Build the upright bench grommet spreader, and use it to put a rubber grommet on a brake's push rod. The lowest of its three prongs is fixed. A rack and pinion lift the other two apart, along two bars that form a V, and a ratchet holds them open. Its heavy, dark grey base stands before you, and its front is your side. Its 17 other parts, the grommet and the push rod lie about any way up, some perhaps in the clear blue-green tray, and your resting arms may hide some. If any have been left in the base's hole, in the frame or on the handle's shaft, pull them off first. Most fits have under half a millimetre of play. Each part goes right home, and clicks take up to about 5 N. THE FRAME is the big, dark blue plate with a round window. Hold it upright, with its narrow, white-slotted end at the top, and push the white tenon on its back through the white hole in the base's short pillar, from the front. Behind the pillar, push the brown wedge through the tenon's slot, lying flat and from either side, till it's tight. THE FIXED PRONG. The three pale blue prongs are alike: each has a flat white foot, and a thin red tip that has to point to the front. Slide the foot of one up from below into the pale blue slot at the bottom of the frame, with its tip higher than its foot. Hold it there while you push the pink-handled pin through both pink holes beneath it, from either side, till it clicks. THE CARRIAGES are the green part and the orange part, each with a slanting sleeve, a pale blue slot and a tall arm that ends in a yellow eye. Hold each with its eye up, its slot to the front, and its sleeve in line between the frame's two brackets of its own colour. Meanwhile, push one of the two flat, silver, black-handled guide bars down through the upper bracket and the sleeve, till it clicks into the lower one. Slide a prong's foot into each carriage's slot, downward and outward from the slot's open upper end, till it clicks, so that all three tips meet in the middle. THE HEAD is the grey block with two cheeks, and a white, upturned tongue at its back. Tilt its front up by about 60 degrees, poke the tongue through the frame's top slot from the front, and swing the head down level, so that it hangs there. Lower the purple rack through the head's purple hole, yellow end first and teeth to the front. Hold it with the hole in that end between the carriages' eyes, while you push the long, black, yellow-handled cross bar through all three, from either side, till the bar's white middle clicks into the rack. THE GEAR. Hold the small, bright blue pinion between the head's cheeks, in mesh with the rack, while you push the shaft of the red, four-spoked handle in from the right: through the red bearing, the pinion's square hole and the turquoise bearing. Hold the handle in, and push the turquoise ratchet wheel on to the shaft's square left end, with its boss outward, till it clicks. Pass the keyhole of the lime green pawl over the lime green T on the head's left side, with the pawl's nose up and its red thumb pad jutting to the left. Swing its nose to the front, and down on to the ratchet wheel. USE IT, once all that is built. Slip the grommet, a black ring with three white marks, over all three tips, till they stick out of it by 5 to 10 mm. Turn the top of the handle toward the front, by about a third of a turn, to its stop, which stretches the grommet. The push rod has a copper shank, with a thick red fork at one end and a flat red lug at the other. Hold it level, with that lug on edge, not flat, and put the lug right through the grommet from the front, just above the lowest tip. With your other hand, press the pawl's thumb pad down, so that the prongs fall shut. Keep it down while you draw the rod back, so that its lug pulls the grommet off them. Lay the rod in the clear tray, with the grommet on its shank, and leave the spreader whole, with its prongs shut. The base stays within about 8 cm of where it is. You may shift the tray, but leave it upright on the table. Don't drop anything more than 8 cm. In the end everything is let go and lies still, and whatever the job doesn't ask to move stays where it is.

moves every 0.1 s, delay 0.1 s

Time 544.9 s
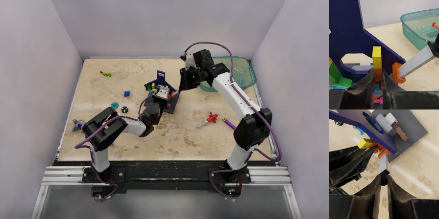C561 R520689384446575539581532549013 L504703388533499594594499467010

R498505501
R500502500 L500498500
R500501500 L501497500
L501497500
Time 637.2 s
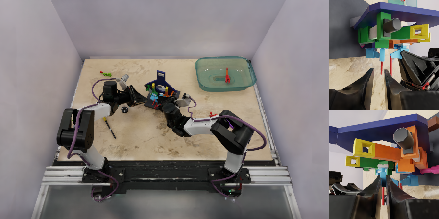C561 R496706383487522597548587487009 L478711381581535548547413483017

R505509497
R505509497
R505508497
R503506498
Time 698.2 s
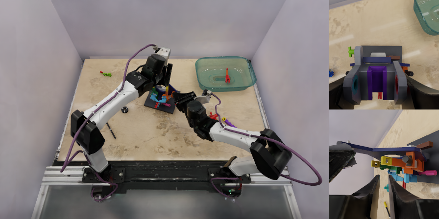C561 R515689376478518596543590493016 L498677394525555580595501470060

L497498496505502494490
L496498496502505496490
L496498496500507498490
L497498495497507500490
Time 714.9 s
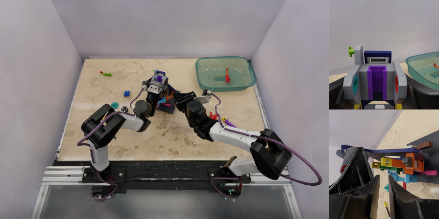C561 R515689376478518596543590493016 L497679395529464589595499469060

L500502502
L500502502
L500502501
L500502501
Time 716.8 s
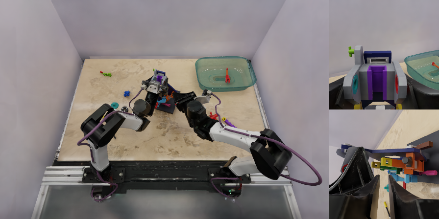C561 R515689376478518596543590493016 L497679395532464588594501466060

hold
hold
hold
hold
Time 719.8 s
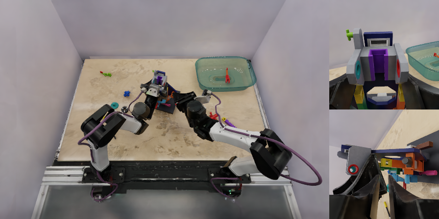C561 R515689376478518596543590493016 L496685393532469589594502467071

L497490483502501498500
L497490485503500498500
L499489487503501498500
L499489490503500498500
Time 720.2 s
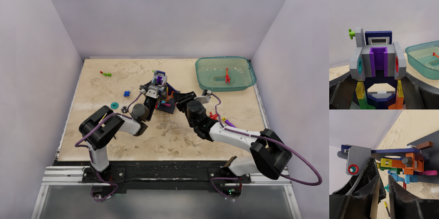C561 R515689376478518596543590493016 L495685391532470590594502467071

L500491491503501498500
L500490491503501498500
L500490491503501498500
L500489492503501498500
L499489494503500498500
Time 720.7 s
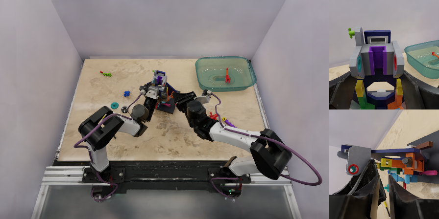C561 R515689376478518596543590493016 L495685389533470589594502466071

L498492497503499498500
L498495499
L498497500
L499496499
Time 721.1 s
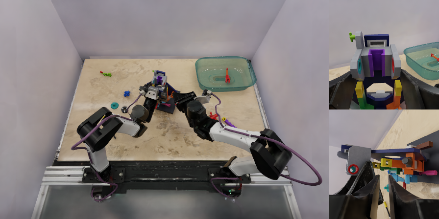C561 R515689376478518596543590493016 L495683389533469589594502466071

L499496499
L499496499
L500496499
L500496499502501498500
L500496499502501498500
L500496499502501498500
L500495499502500498500
L500497500
L500499500501500499500
L500500500500500500500
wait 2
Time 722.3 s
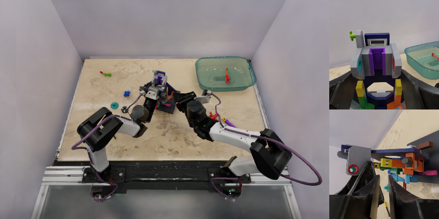C561 R515689376478518596543590493016 L495684389532469589594503467071

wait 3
R513501504498503500500
R526501508495505499500
R540502510492507499500
R546504509490508499500
R540505505490506500500
R538510502488505500500
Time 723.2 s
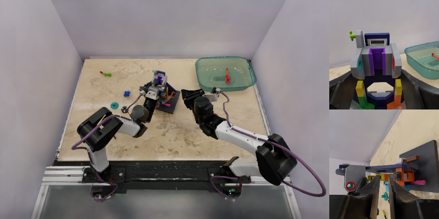C561 R527688380488522597543589485016 L495684389532469589594503467071

R538513500486505500500
R540512499486506500500
R541511496486507502500
R540511493486507502500
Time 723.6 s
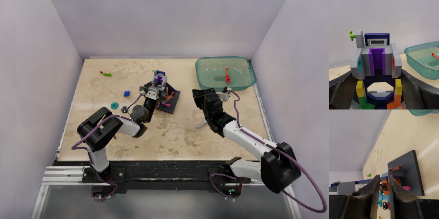C561 R541691382497532595541587472016 L495684389532469589594503467071

R539512492485507503500
R539513489484507504500
R539513487484508505500
R537514485484508505500
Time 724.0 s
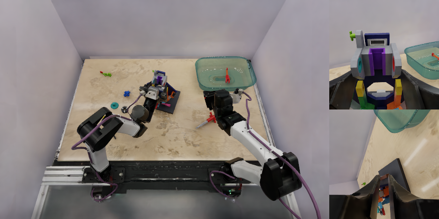C561 R555694381506544590536583457016 L495684389532469589594503467071

R536515482484508506500
R535516480484509507500
R530515481485508507500
R529515479484509508507
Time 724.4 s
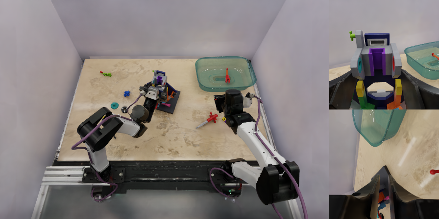C561 R569698376513556582526578443016 L495684389532469589594503467071

R529515477484510509507
R524512480486508508506
R524514476485509509505
R524515474485510511505
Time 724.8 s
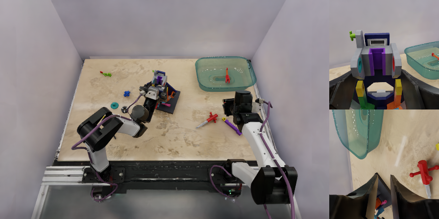C561 R579703371518567572514570430024 L495684389532469589594503467071

R518511479488508509500
R518513476487510511505
R517513475486510512500
R520514472484513515507
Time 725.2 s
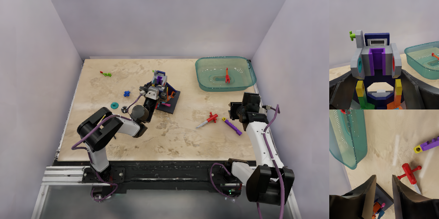C561 R587707365520576562501563422030 L495684389532469589594503467071

R523517470483515516505
R517520469482515518508
R514521469482515519505
R511519470483515520507
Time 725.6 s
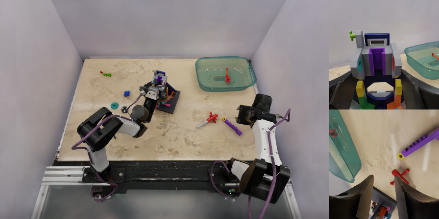C561 R596711358519586548480551416038 L495684389532469589594503467071

R510517471485515521505
R508516473486515522506
R506514474487515522500
R502512478488513521500
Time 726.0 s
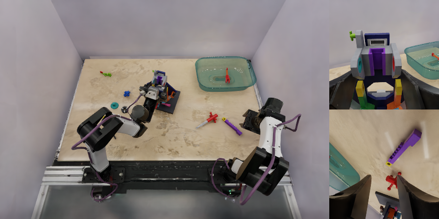C561 R603716351512593534459535416046 L495684389532469589594503467071

R499509480490512519500
R497507482492510518500
R497506484493510517500
R496505485493510516500
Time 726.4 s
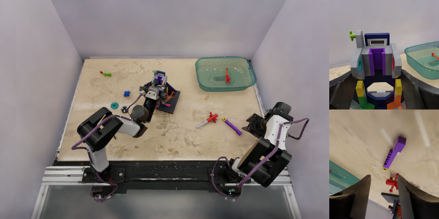C561 R606719346502597526444523420046 L495684389532469589594503467071

R496505487493509515500
R495504487494509515500
R495504488494509515500
R494504488495508514500
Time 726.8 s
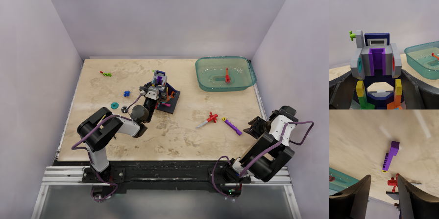C561 R608721343495597522436514425046 L495684389532469589594503467071

R493504489495508514500
R492505491496507513500
R492506492496506512500
R490507493496505510500
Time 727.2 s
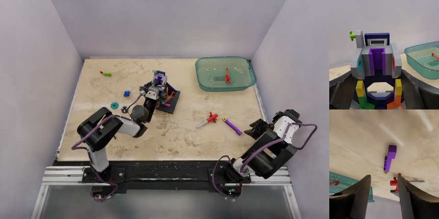C561 R610722341490597521430509429046 L495684389532469589594503467071

R489508494496504509500
R488509494496503509500
R488511493496503509500
R488510493496502508500
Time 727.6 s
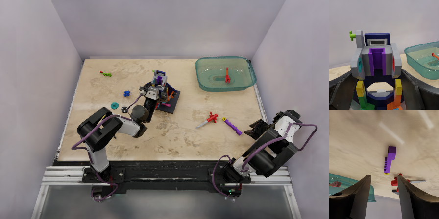C561 R610723341488597521429507430046 L495684389532469589594503467071

R489508494497502507500
R490505495497502507500
R490505494497502507500
R489505494497502507500
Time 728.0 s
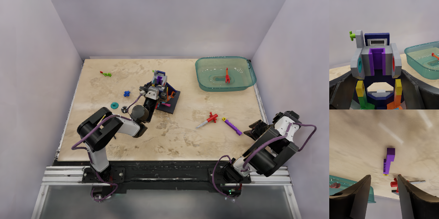C561 R609724341488597521429506430046 L495684389532469589594503467071

R489505494497502507500
R490505494497502507500
R492503495497501505500
R495501496498501503500
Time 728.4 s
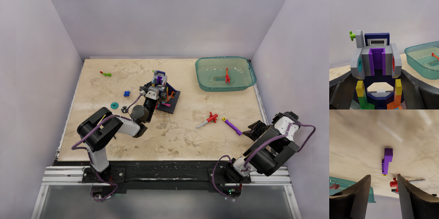C561 R608725341485597520428503431046 L495684389532469589594503467071

R496500497
R497500497
R498500498
R499499499
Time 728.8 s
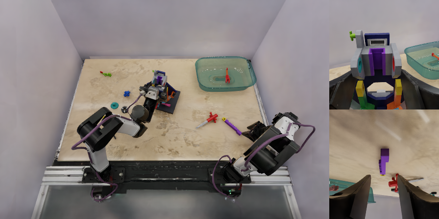C561 R607725340482597519427500431046 L495684389532469589594503467071

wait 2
R501499501
R501499501
R501499501
R501499501
R501499501
hold
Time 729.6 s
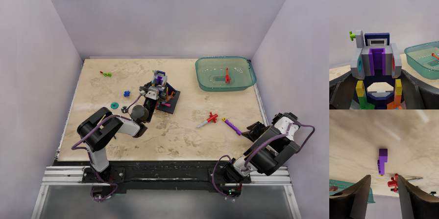C561 R607726340482597518427499431046 L495684389532469589594503467071

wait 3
R501504501
R500508502
R499514503
R499519504
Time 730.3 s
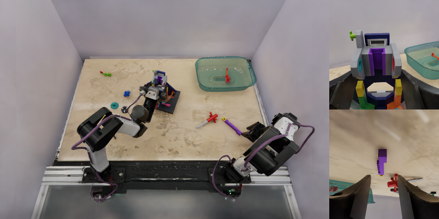C561 R606726339482597518427499432046 L495684389532469589594502467071

R499521505
R499521506
R499518506501500500495
R500515506501500500495
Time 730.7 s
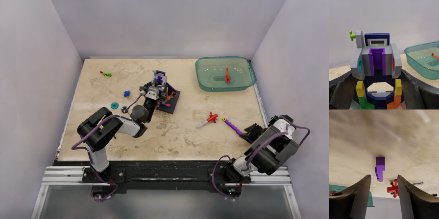C561 R605731339482597518426499432046 L495684389532469589594502467071

R501512506501500500493
R500511505
R499510505500499500494
R498510504
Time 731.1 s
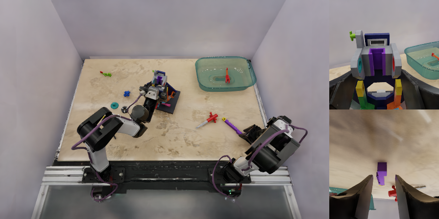C561 R606734340483597519426500433039 L495684389532469589594502467071

R498510504
R498510504
R498510503
R498510503
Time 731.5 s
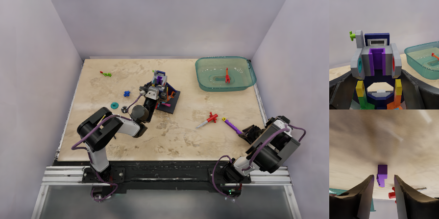C561 R605735341483597519426501433036 L495684389532469589594502467071

R498511503
R498511503
R498510503
R498510503
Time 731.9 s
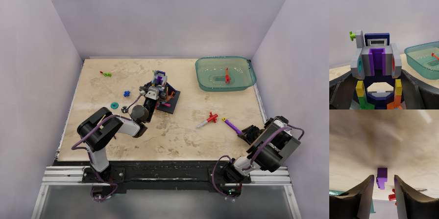C561 R605737341483597519426500433036 L495684389532469589594502467071

R498508502
R498507502
R499506501
R499505502
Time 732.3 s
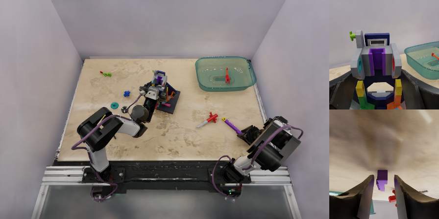C561 R605738341483597520426501433036 L495684389532469589594502467071

R498505501
R498505501
R499504501
R499503501
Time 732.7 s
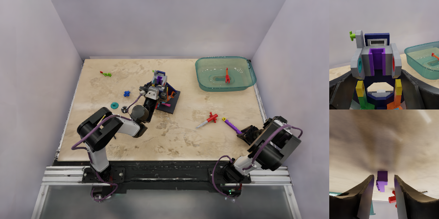C561 R605738341483597519426500432036 L495684389532469589594502467071

hold
hold
hold
hold
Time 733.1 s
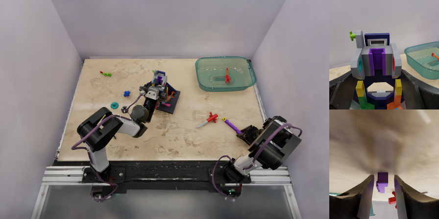C561 R605739342483597519427500432036 L495684389532469589594502467071

hold
R500500499500500501464
R500500499500500501464
R500500499500500501478
R500500499500500500485
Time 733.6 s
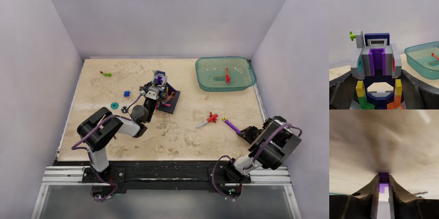C561 R604739342482597519427500432016 L495684389532469589594502467071

R500500499500500500485
R500500499500500500485
R500494499
R500489499
R500483500
R500478500
R502478502
R504481504502500498490
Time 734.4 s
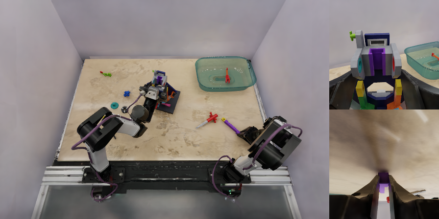C561 R603738341481597517427497432016 L495684389532469589594502467071

R504486504
R503489504
R504489505502500498490
R505489505503500498490
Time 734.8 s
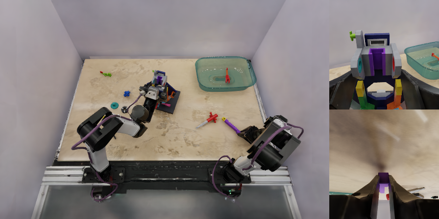C561 R603736341480597517427497432016 L495684389532469589594502467071

R505490505503500497490
R503493503502500498490
R501496501
hold
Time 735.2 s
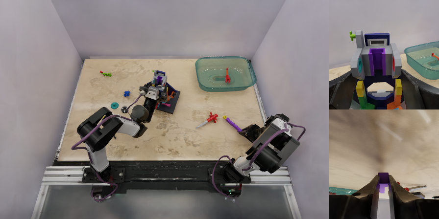C561 R604733342483597519427500432016 L495684389532469589594502467071

hold
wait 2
L500503498499500501500
L500507497498500502500
L500509496498500502500
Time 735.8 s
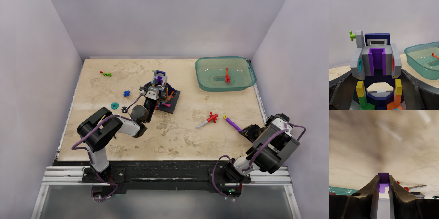C561 R604733342482597519427500432016 L495684388532469589594503467071

L499511496497500503500
L499511497497500503500
L498511497497499503500
L499510497497499503500
